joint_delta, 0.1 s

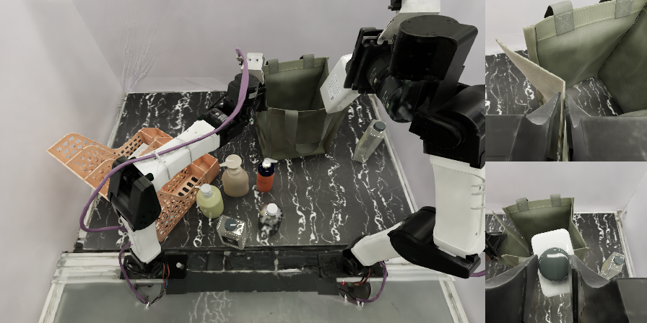R joints 35 85 139 -70 36 10, 288 -211 516, 98 -2 -21, -2 -100 0, 34. L joints -42 106 96 -4 -21 -15, 451 -35 290, 91 -34 -22, -31 -94 16, 3. Camera -125 10 846, 51 2 -86, 0 -100 -2

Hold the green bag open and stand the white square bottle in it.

R500500496503490499466 L500501503488499498497
